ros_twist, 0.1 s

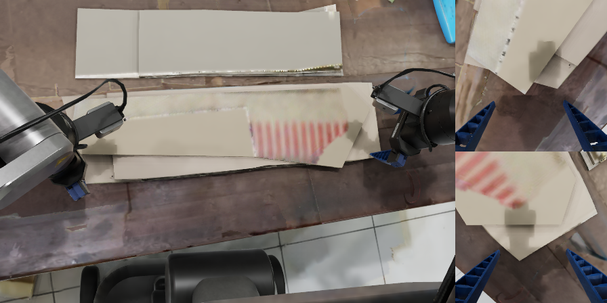R 305 -319 52, 3 7 -100, 86 -50 -1, 97. L 262 301 51, 4 -7 -100, -84 -54 1, 99. Camera 159 202 845, 14 -23 -96, -4 -97 23

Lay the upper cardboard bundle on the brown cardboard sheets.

right_twist: {linear: {x: -0.007, y: -0.004, z: -0.001}, angular: {x: 0.01, y: -0.05, z: -0.04}}
right_gripper: {position: 0.098}
left_twist: {linear: {x: -0.008, y: 0.003, z: -0.001}, angular: {x: 0.00, y: 0.00, z: 0.00}}
left_gripper: {position: 0.099}
